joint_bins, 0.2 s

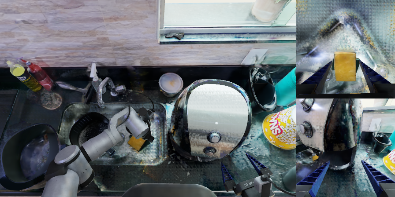R joints 64 -46 -13 -138 5 -16 -46, 249 -310 290, 93 29 -25, 30 -96 1, 103. L joints -56 23 -55 -67 48 73 73, 420 55 47, 15 -10 -98, -57 -82 0, 91. Camera 139 -2 1027, 45 2 -89, 0 -100 -3

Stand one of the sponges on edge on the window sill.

128 128 128 128 128 128 128 255 128 124 127 137 127 123 131 215
